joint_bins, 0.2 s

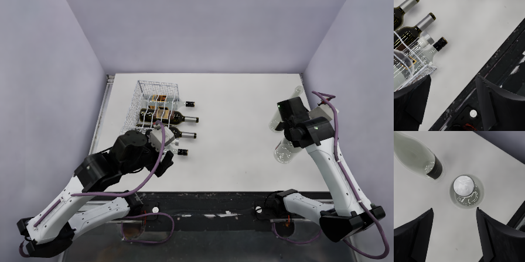R joints 18 64 76 -74 47 63, 236 -333 267, 52 -59 -62, -80 -59 -11, 59. L joints -51 42 65 -58 -1 0, 137 151 275, 54 -61 -58, -75 -66 -1, 66. Camera -158 46 961, 49 -1 -87, -1 -100 0

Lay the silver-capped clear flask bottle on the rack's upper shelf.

127 128 128 129 127 126 183 128 128 128 128 128 128 200
